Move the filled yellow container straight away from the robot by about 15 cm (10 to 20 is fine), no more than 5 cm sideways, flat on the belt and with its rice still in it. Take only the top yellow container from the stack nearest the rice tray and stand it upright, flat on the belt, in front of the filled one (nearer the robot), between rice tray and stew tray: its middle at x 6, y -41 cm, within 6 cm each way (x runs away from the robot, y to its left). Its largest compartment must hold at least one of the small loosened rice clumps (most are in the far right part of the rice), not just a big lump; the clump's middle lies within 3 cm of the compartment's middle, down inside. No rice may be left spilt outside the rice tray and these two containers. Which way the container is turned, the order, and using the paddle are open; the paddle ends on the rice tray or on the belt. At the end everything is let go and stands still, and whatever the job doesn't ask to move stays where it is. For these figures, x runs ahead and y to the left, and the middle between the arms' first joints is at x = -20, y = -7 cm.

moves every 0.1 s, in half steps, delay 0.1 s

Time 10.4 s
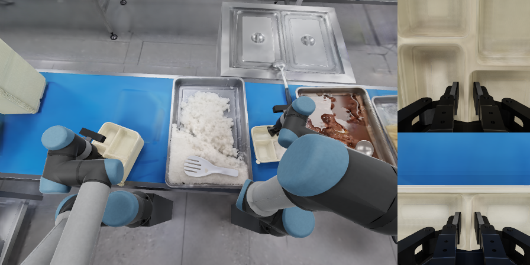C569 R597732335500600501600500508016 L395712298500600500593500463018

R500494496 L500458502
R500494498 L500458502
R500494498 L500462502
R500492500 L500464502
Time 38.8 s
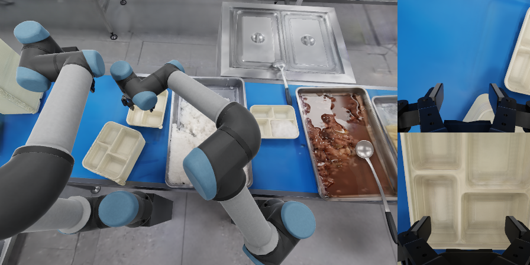C569 R431719363501600499599499489085 L381680366500600500599500511053

R486516495
R492508498
R494504498
R496502500
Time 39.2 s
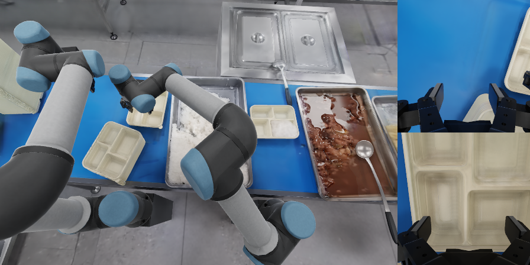C569 R429721362501600499599499488085 L381680366500600500599500511053

hold
hold
hold
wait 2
R502512500500500500470
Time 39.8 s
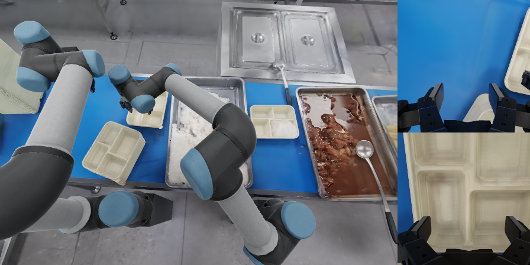C569 R429722362500600500599500488085 L381680366500600500599500511053

R502524500500500500470
R502534502500502500470
R502544500
R504550500500502500468
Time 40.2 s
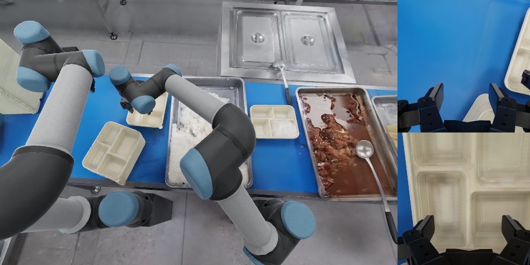C569 R429723362500600500599500488070 L381680366500600500599500511053

R504552500500500500481
R504548500500500500490
R504542500500500500490
R504538498500500500495
